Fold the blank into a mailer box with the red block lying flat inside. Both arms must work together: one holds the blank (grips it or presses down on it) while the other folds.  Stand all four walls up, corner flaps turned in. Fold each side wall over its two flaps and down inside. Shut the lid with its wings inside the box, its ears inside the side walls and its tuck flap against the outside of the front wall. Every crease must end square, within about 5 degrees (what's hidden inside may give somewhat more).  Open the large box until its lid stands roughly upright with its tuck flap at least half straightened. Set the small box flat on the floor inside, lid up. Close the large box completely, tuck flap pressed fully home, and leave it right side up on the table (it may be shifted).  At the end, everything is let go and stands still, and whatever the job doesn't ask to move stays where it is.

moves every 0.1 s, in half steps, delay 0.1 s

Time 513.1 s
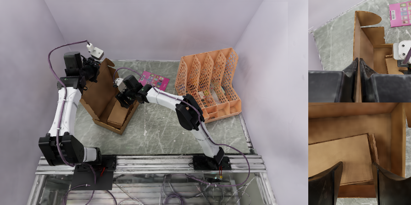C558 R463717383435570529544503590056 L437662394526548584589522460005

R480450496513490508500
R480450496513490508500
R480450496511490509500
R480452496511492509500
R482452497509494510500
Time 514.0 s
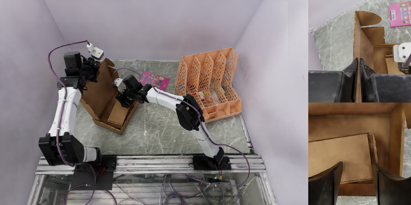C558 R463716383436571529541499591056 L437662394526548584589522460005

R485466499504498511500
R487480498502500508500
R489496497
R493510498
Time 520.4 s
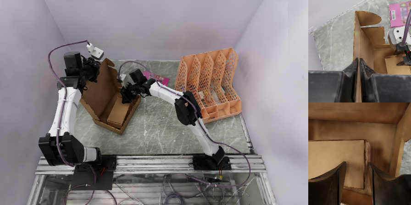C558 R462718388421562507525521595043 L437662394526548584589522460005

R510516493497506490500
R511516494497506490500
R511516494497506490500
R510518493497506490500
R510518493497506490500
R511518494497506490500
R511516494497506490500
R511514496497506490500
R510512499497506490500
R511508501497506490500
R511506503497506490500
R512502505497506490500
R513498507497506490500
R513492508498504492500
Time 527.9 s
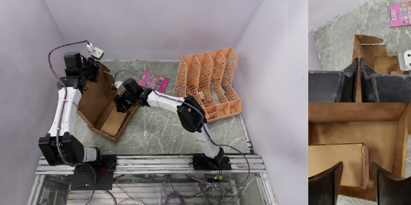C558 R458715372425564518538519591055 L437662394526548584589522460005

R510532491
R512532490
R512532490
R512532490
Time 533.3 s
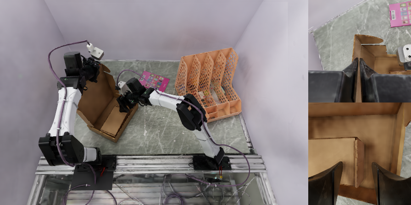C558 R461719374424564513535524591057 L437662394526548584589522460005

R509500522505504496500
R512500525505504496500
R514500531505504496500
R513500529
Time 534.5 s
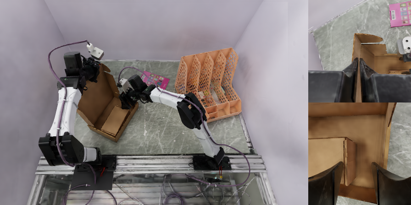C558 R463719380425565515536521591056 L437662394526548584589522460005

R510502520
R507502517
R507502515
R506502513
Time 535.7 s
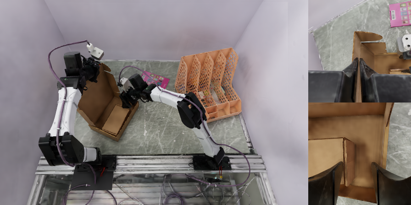C558 R464719381426565515536520591053 L437662394526548584589522460005

R503496510498502501486
R497484503
R497484503
R497484503
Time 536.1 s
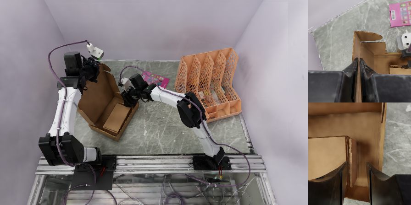C558 R465720382427566515537520591035 L437662394526548584589522460005

R497484503
R497484503
R497484503
R495484504
R494484502
R492484501
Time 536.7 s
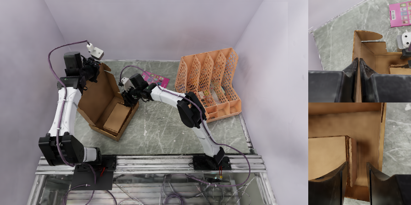C558 R466720383427567515538520590035 L437662394526548584589522460005

R491486499
R491486499
R491486499
R491486499
R492486501
R492486501
R492488501
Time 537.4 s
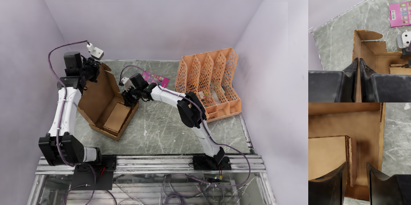C558 R466720383427567515538521590035 L437662394526548584589522460005

R492488501
R492488501
R492488501
R492488501
R492488501
R494488500
R494490500
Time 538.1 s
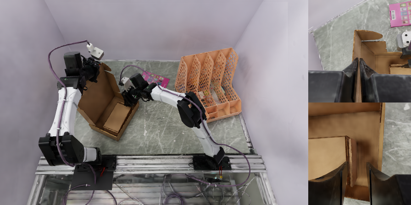C558 R466720383427567516538521590035 L437662394526548584589522460005

R496490499
R496492499
R497492499
R497494499
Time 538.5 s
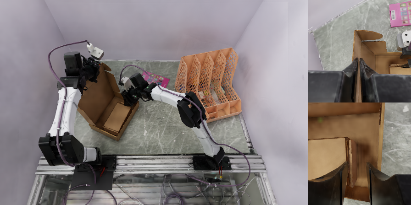C558 R466719383427566516538520590035 L437662394526548584589522460005

R499496498
R499496498
R499496498
R500496500500500500480
R501494502500500500480
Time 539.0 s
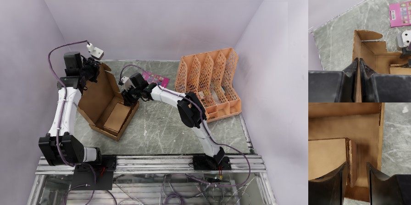C558 R465719383426566516538520590033 L437662394526548584589522460005

R503494501500500500486
R503496503
R504498501
R504498499
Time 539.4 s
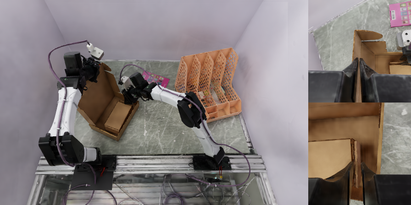C558 R465718384426565517538520590016 L437662394526548584589522460005

R506502498
R508504498
R508504498
R506504498
R506504498
R506504498
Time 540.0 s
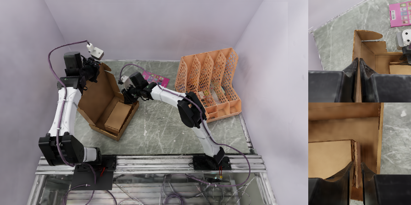C558 R465718384426565517538520590016 L437662394526548584589522460005

R506504498
R504502499
hold
hold
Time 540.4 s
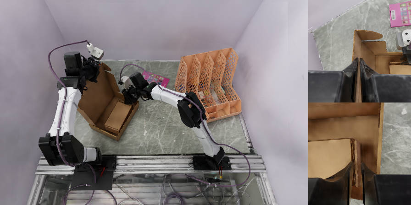C558 R465718384426565516538520590016 L437662394526548584589522460005

hold
R502496499
R500492500
R500488500
R500484500
R498478501
R497474503
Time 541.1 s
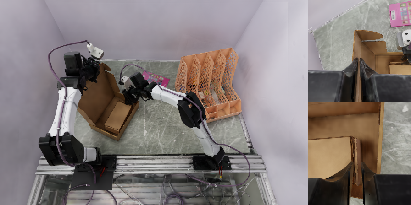C558 R466718383427567516538521590016 L437662394526548584589522460005

R497474503
R497476503
R497480503
R496480501
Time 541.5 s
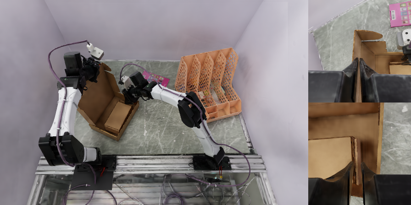C558 R466718383427567515538521590016 L437662394526548584589522460005

R495478504
R495480504
R497482503
R498488501
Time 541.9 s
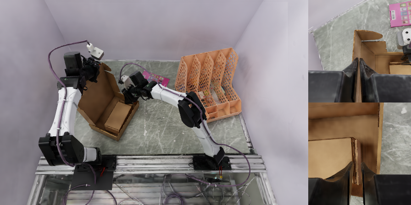C558 R466717384427566516538521590016 L437662394526548584589522460005

R500492500
R499498498
hold
R500506500
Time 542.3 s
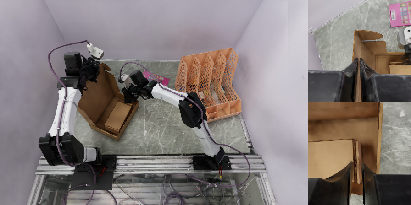C558 R466715384426565516538520590016 L437662394526548584589522460005

R500506500
R500504500
R500504500
R500506500
R500504500
R500504500
R500504500
R500504500
R500504500
R500504500
R500504500
R500504500
hold
R496504493498498501540
R491504486500498500540
R490504480500496500528
R486504475
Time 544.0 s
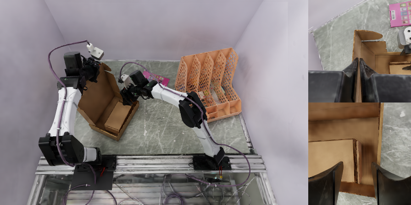C558 R465715384426565516538521590055 L437662394526548584589522460005

R485504473
R482504468500494500500
R485504473
R492504482
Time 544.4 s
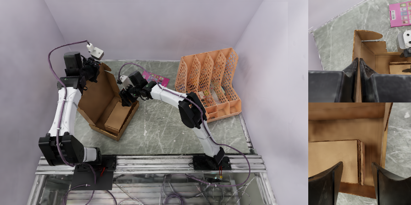C558 R464715382426565515536521591056 L437662394526548584589522460005

R496510489
R499518490
R499524490
R499528490
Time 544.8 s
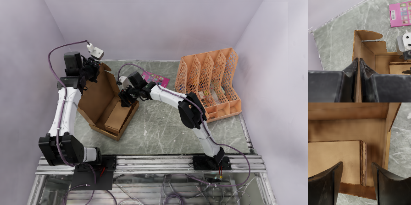C558 R464715381426565514536521591056 L437662394526548584589522460005

R497520490
R498518492
R499518492
R503522489
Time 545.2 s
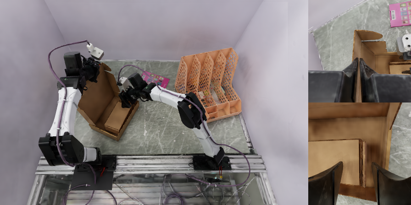C558 R464717381426565514536520591056 L437662394526548584589522460005

R505522488
R503520489
R505516490
R507516489
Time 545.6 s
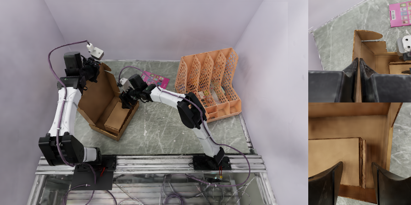C558 R464718380425565514535520591056 L437662394526548584589522460005

R507516489
R505516488
R505516488
R505516488
R507516489
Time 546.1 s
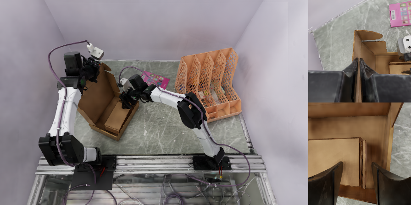C558 R464718380425564515535520592056 L437662394526548584589522460005

R505516490
R506516492
R506516492496502495500
R506516492496502495500
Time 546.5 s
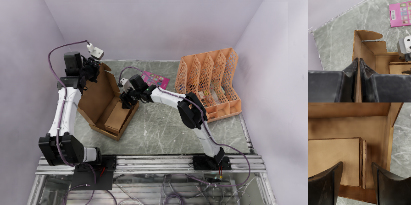C558 R464718380424563515535520592056 L437662394526548584589522460005

R506516492496502495500
R506516492496502495500
R506516492496502495500
R506516492496502495500
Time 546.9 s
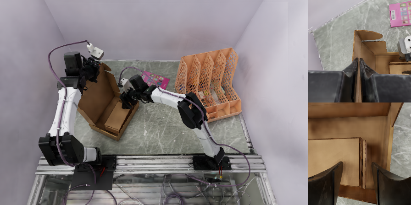C558 R464718380424563515535520592056 L437662394526548584589522460005

R506516492494500495500
R506516494494500495500
R505514494494500495500
R505514494494500495500
R505514494496500495500
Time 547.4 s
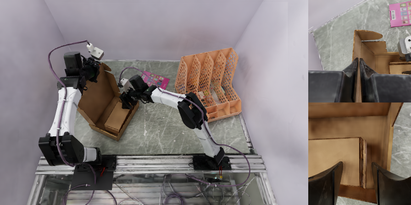C558 R464718380424563516535520592056 L437662394526548584589522460005

R506516494496500495500
R509520495
R509522495
R511526494496500495500
R513528494496500495500
R515532495496500495500
R517530495496500495500
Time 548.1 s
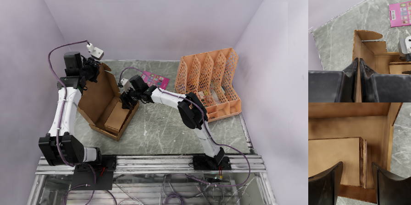C558 R464718380424563516535520591056 L437662394526548584589522460005

R519530494496498493500
R520530491494498494500
R521530493494498494500
R525530492494498494500
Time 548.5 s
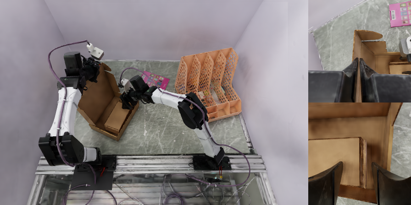C558 R464718380423562517535519592056 L437662394526548584589522460005

R525530492493498492500
R523530493493498492500
R521530493493498492500
R521530493493498492500
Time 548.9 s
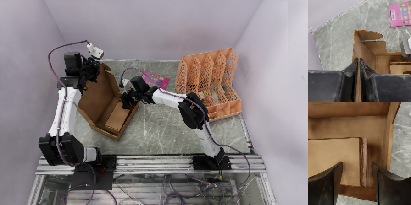C558 R465718380423562517535519592056 L437662394526548584589522460005

R521530493493498492500
R519530494493498492500
R519530494493498492500
R519530494493498492500
R519530494493498492500
R519530494493498492500
R519530494493498492500
R516528491493498492487
R515528487493498492487
R513528489495500491490
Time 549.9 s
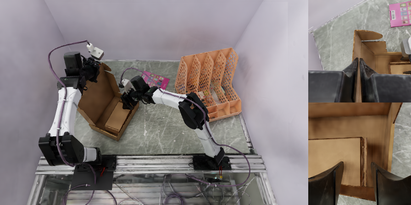C558 R465718379423561515534520592048 L437662394526548584589522460005

R515528495497502490500
R515528495497502490500
R515528495497502490500
R515528495497502490500
R516528497497502490500
R515528495497502490500
R515528495497502490500
R516528497497502490500
R516528497497502490500
R513528496497502490500
R513528496497502490500
R511526496498502492494
R508524498498502492494
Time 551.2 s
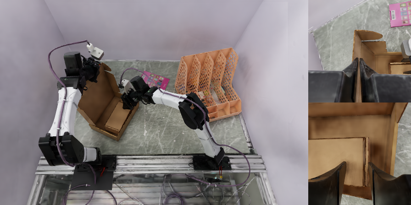C558 R464718378422561514534521592042 L437662394526548584589522460005

R510524497497502490500
R510526499497502490500
R511526501497502490500
R511524501498502492500
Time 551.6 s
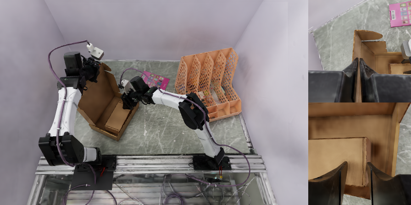C558 R464718378422561514533521592038 L437662394526548584589522460005

R511524501498502492500
R509524501498502492500
R511526501498502492500
R511524501498502492500
R511524501498502492500
R511526501497502490500
R509520501497502490500
R505514503498502492500
R503504503498502492500
R501498504498502492500
R500490506498502494500
R499484511
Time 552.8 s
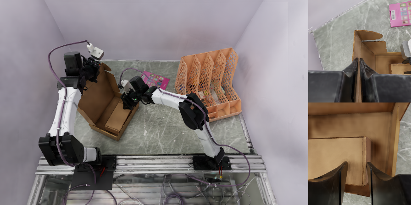C558 R465718377424564514535521591038 L437662394526548584589522460005

R498466513
R497450516
R500432515506500505500
R500412515509500510500
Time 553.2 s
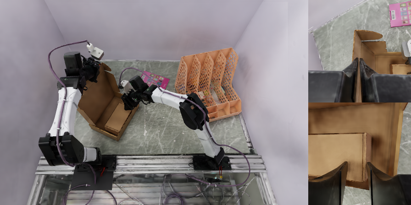C558 R468718375429569512537523590038 L437662394526548584589522460005

R494412521512498513500
R489412525514498517500
R481412531517498520500
R475410535520498523500
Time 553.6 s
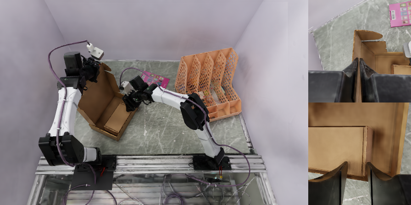C558 R470719373433573509538525589038 L437662394526548584589522460005

R475410535520498523500
R474410536520498523500
R472414532520498523500
R477428526517498520500
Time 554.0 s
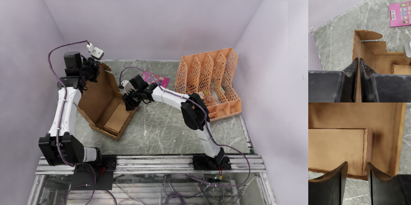C558 R469715374431572510537524590038 L437662394526548584589522460005

R485456519511500513500
R492486513504500507500
R497510509
R501518504
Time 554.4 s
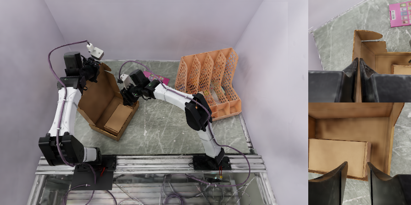C558 R467705376425565514535520591038 L437662394526548584589522460005

R500520500
R499520498
R499520498
R501520497
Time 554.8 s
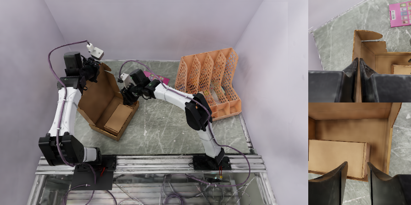C558 R467705377425564514535520592038 L437662394526548584589522460005

R501520497
R501520497
R501518497
R501514497
R499506498
R499502498
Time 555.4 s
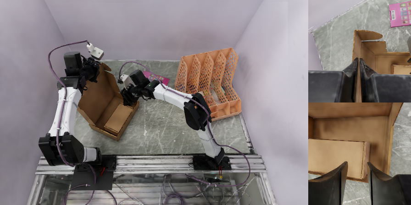C558 R467707377425565514535521591038 L437662394526548584589522460005

hold
hold
R529490499500500500518
R557480501500500500518
R584472501500500500513
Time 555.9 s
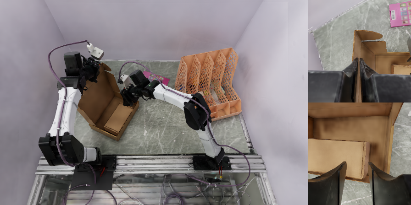C558 R467707377425565514535521591042 L437662394526548584589522460005

R598446505
R596422512511500503500
R594420512515498500500
R591440509513498494500
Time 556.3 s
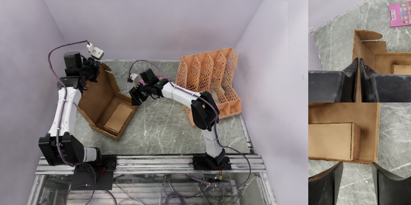C558 R481706380427567515538521590055 L437662394526548584589522460005

R598462505508498487500 L508500498499500498500
R604476505507500483500 L513500496499502496500
R606478502507500483500 L519500494
R608474504509500482500 L528502489501502502500
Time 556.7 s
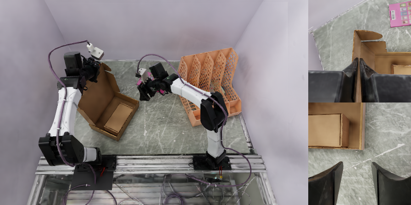C558 R493701384430569519540515591055 L437662394526548584589521460005

R607468506509500482500 L537502484502500508500
R605468507511500482500 L538502480506498511500
R607470506511502482500 L539500477509496516500
R609472505510502480500 L537500478512494519500
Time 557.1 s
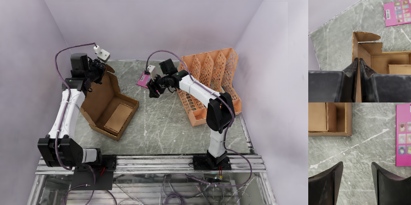C558 R505698388434571523541509591055 L443663393528548583587524457005

R606472504510502480500 L538502480514492523500
R580480496505500484500 L543506476515492529500
R551486488503500489500 L548510474519492534500
R527488481502498493500 L552516473520490538500
